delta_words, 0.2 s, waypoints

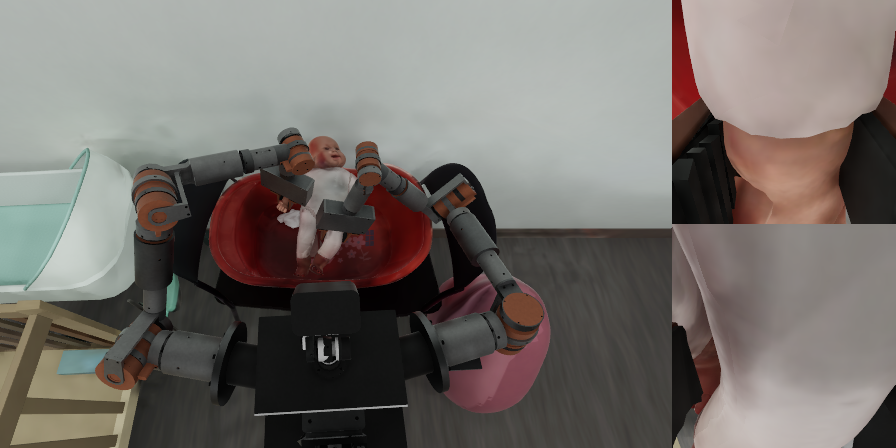R -8 941 463, -30 95 -7, 95 30 2, 60. L -154 912 564, -16 99 0, 89 14 -43, 26. Camera 1303, 0 88 47, 100 0 0

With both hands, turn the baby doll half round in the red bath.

R right 11 up 2 away 5 tipaway 1 ccw 6 close 40 L right 1 up 3 near 11 ccw 6 close 26
